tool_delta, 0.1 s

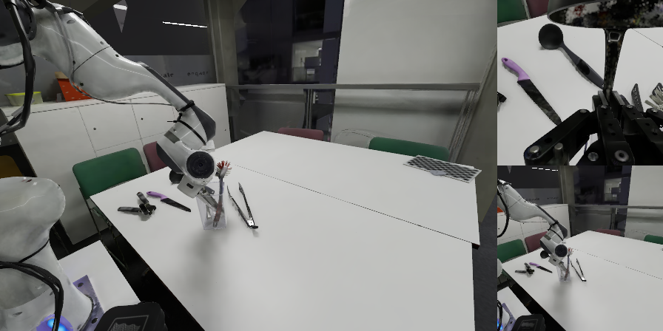R -214 384 770, -24 50 83, 96 -1 28, 10. Camera 586, -3 42 91, 100 6 0

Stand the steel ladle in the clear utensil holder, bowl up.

R497499501501501501490
